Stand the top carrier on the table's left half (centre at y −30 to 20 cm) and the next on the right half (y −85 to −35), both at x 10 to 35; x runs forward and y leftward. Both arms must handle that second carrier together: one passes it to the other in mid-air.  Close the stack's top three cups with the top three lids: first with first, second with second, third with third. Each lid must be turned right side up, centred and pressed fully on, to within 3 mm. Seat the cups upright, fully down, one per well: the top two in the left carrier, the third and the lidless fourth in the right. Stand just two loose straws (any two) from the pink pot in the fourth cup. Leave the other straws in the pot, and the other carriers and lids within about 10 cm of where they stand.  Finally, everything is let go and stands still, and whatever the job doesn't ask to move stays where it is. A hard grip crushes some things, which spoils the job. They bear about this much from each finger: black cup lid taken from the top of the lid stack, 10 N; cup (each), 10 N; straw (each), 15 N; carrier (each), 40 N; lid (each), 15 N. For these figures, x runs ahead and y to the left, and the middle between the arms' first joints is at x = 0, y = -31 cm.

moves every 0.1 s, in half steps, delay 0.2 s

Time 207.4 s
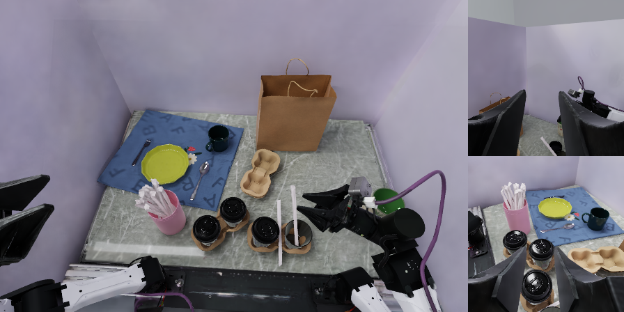C557 R537646316413499549549502587046 L439568285573442536544500410041

R489584519464512445517
R491576515466510447517
R493572515468510446512
R493568513468508448500
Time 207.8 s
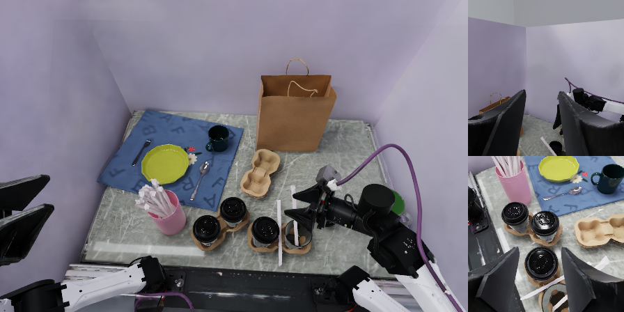C557 R533655319416527548551508585057 L439568285573442536544500410041

R493566509468506448514
R492562507468506450514
R494562502466504451511
R494556500468504454500
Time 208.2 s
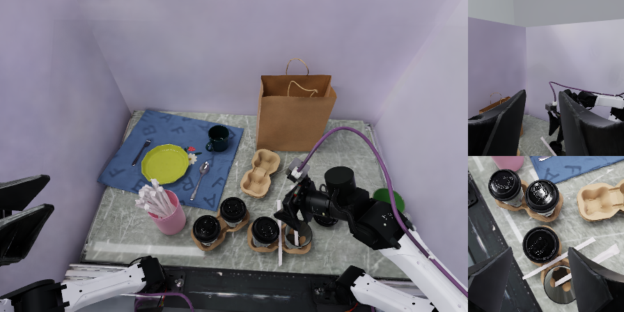C557 R529664321428556542556510582071 L439568285573442536544500410041

R496558498466504455500
R496560496464504453500
R497560492462504453510
R497560492462506455510
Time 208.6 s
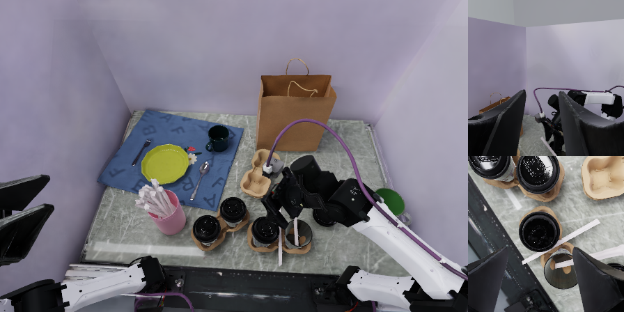C557 R525672323444577531558509581077 L439568285573442536544500410041

R501562488460506455508
R503560488460506453500
R501558488460506455500
R501556488464504457500
